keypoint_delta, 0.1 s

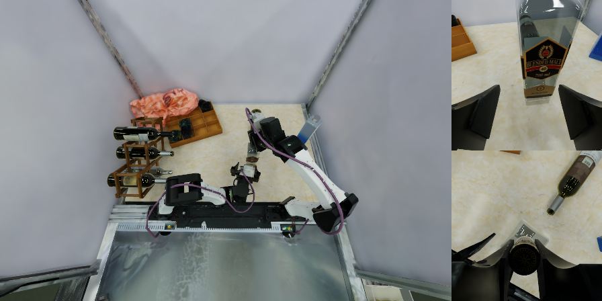R 119 706 420, -36 68 63, 87 0 49, 28. L 92 829 356, 23 1 97, 97 -3 -23, 86. Camera 973, -2 88 47, 100 2 0

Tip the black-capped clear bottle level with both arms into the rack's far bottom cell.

R492476503531490530484490499 L507504501503501501494497501
